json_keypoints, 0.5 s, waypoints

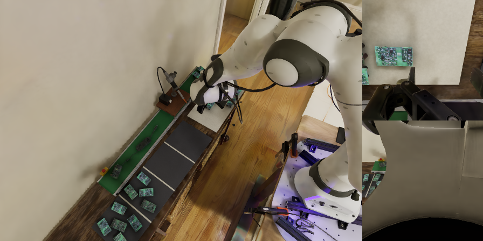R 539 -164 78, 8 2 -100, 2 100 2, 76. Camera 311 430 993, 27 -43 -86, -85 -53 0
{"arm": {"points": [529.2, -166.6, 197.1, 537.8, -212.3, 76.4, 539.9, -116.0, 78.6]}}

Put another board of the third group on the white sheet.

{"arm": {"points": [553.5, 24.4, 200.9, 555.2, -8.3, 78.9, 565.4, 69.9, 83.7]}}
